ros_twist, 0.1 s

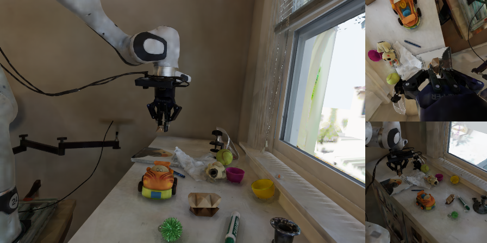R 444 180 131, 2 0 -100, -80 60 -2, 21. Camera 329 -562 266, 24 96 -14, 97 -23 8

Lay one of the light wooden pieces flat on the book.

twist: {linear: {x: -0.015, y: 0.140, z: -0.031}, angular: {x: 0.00, y: 0.00, z: 0.00}}
gripper: {position: 0.000}
